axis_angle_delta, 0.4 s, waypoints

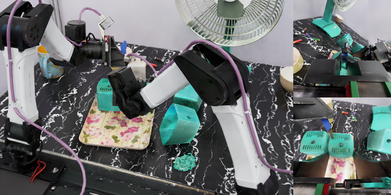R 318 97 72, 91 20 -35, 21 -98 0, 82. L 395 145 149, 35 -93 -6, -83 -34 45, 11. Camera -475 -183 714, 76 23 -61, 30 -95 0

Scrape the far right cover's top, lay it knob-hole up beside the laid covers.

right position: 0.2 -0.3 0.1; rotation: 0.10 -0.30 -0.95 1.6; gripper: 4.1
left position: -0.2 -2.7 -1.4; rotation: 0.04 0.95 -0.32 4.7; gripper: 0.0
